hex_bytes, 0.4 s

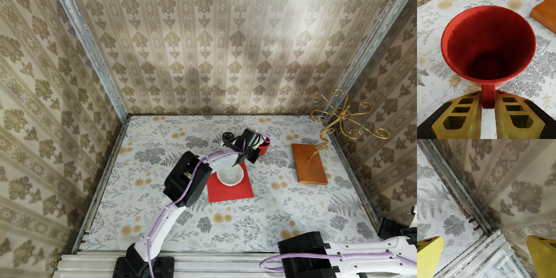R 591 631 141, 61 67 42, 76 -33 -56, 92. L 208 756 540, 52 67 53, 72 -1 -69, 11. Camera 811, -1 78 63, 100 1 0

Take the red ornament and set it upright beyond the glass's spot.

4069E86036A4540DC70028477FD7AF7FF7FB7F981C
